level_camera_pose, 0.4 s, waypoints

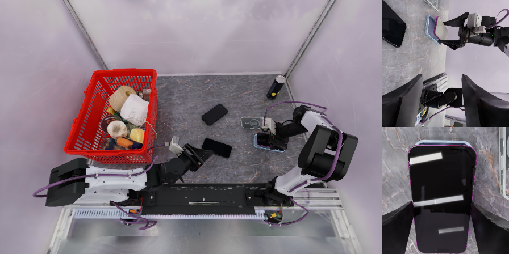R 379 806 372, -47 87 14, 20 -4 98, 72. L 49 686 256, 66 25 71, 31 -95 5, 48. Camera 851, -2 87 49, 100 3 0
R595701343453587514520496598072 L512671314566525571531405505048

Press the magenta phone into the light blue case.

R596702343454587514520495598031
